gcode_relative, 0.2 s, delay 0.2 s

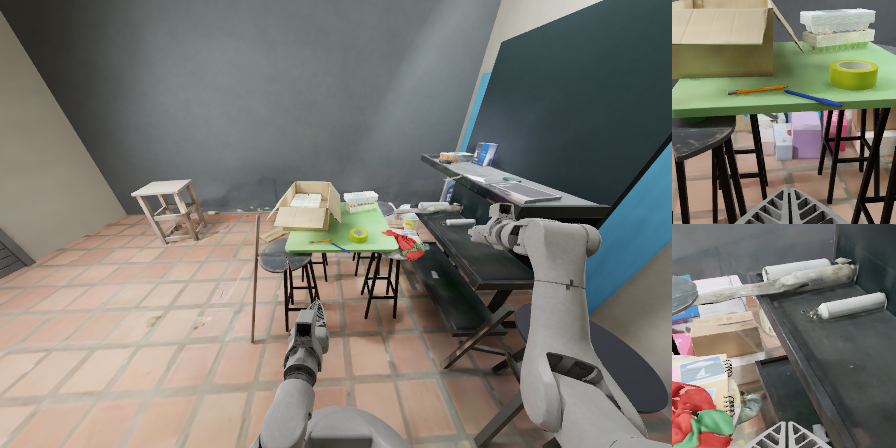R 680 -519 254, 83 -25 -50, -29 -96 0, 0. L 448 82 119, 95 -6 -31, -6 -100 0, 0. Base. Camera 44 23 664, 86 0 -51, 0 -100 0

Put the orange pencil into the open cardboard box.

M100 (base) 10.2 -0.8 0.6
